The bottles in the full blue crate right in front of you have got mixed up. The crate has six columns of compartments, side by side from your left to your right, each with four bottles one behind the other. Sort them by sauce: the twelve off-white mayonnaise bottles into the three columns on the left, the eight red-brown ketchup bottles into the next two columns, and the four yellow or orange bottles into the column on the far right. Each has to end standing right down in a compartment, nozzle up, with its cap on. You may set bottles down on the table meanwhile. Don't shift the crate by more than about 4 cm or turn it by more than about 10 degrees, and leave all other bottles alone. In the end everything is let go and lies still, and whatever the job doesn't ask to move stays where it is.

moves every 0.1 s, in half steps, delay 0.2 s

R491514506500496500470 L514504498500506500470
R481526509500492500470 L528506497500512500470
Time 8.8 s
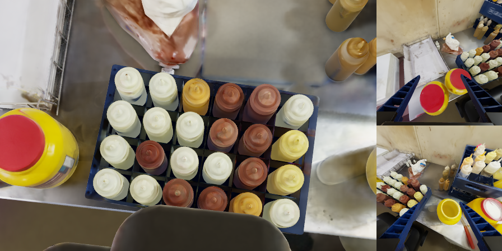C579 R602695272476560576595499532102e592657160 L395696291535559573589503455102e391689189

R455556524500482500483 L570516494500532498483e489478494
R435580535500474500500 L604524490500550498500e480470499
R412590543499462504500 L623534485496558499500
R403588549499456504500 L633534485498562500500
R394564559500446502500 L637530485500564500500e457476556
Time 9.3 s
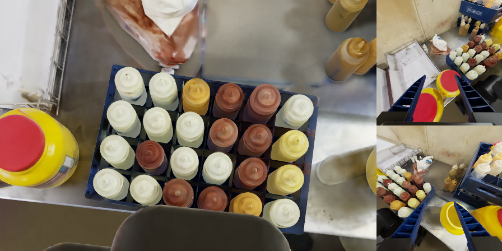C579 R590710279462561570587498549073e599661169 L415700289557559558570502429073e387685192

R385540562500436502500 L635528485498564498500e447460570
R402516553498430500500 L635534481494564503500
R422502542498426500500 L635532483497566507500
R462496529493440481500 L625528485498562513500e460446649
R492498515487452460500 L611526487499556516500e476432660
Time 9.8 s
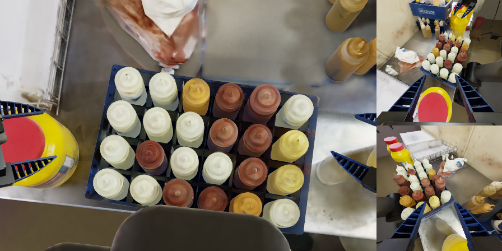C579 R564721291428560535545501589073e614663199 L450708285578561516519502402073e378679214

R503498504484466444500 L591522487499546518500
R505498503485478434500 L578518491501540518500
R498494500490482441500 L578516493505540519500
R493490505494486454500 L584514494508542521500
R490494504497492472500e488486551 L602516493512550524500
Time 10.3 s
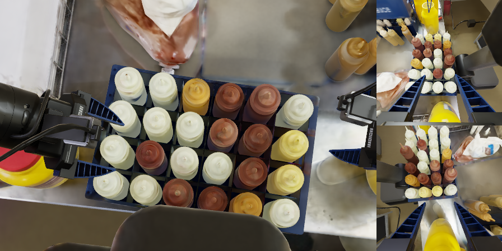C579 R565722292461592507520501598073e617653226 L474715282567573485478500403073e382672251

R490496504499494484500e491476532 L616518492515558530500
R502498502498498490500 L624526489522562533500e681476648
L624534489526560534500e694454615
L600540491527550530500
Re500474498 L582538494524542522500
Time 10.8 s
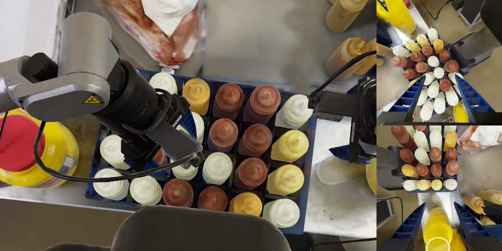C579 R564721292475597504516500599073e615650235 L502722280532590472434500425073e414673284

Re500470498 L550528496515526516500
R504498499 L528516497510514510500e550460510
L511508502507506505500e519468507
hold
hold
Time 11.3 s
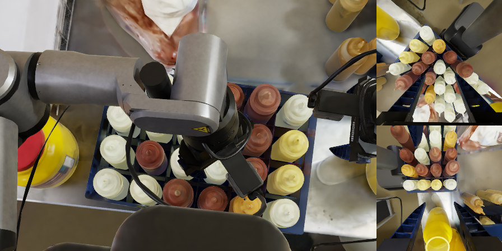C579 R564721292475597504516500599073e615647235 L515728279515597479419500441073e439666292

hold
hold
L500514500
L500528500
L500556498
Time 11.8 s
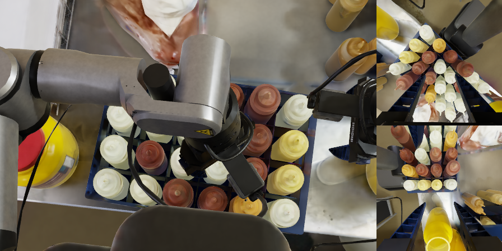C579 R564721292475597504516500599073e615646235 L515729279515597480419501441073e440666292

L502576498e502510498
L499584496e502508498
L494582501
L496572499
L497562494
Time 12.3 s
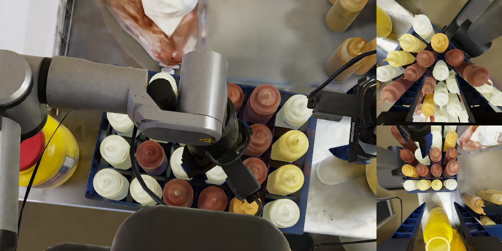C579 R564721292475597504516500599073e615646235 L515747279516597480419501441073e440669292

L500540498498500500490
L500526498498500500490e504496501
L500512500500500500472e503486504
L496504501500500500477
L498500500500500500487
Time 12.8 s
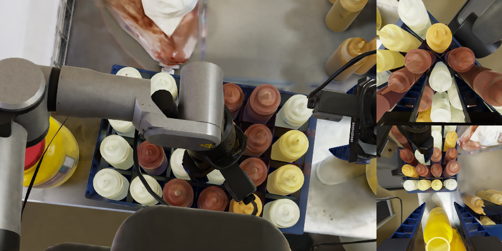C579 R564721292475597504516500599073e615646235 L515756279515597479419500441055e441673291

L498500500500500500487
L500500500500500500487
hold
L500484500
L500468500
L504424501
L504392501
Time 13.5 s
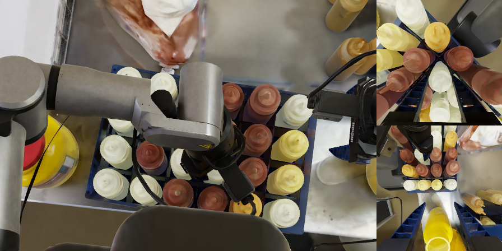C579 R564721292475597504516500599073e615646235 L515754279515597479419500441055e441669291

Re500482498 L507372505
Re500480498 L507366503
L505362505e498404502
L503362506502498498490e497400496
R483520493500494500500 L484364527502482500490
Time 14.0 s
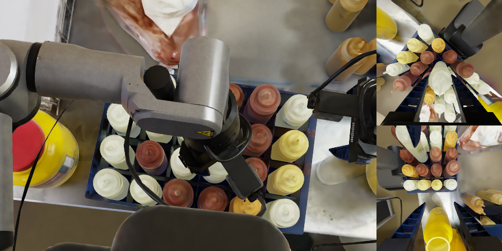C579 R564721292475597504516500599073e615646236 L514720278514597478419499441055e437652293

R467536487500488500500 L467366544502468498490
R426544470498478502500 L439400571504446497490
R398546459498468502500 L421432584502432498490e401444468
R376528450500460502500 L408468591500426500490e398458463
R371510447500458500500 L406488593502424500490
